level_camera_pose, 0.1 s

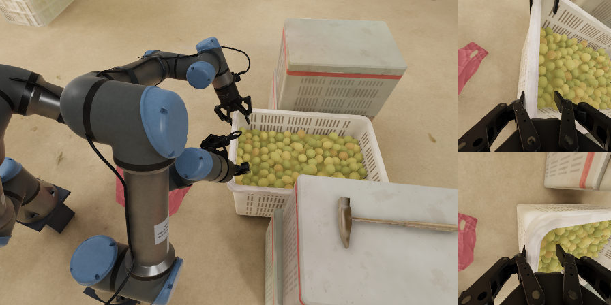R 45 791 690, 37 88 -29, 92 -38 0, 57. L 26 786 468, 36 84 42, 92 -39 0, 57. Camera 1073, 0 82 57, 100 0 0
R511698422537588471592462500057 L507697367536584542592461500057

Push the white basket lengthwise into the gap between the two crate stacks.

R514696422538588471592460500056 L508695367537583541591460499056
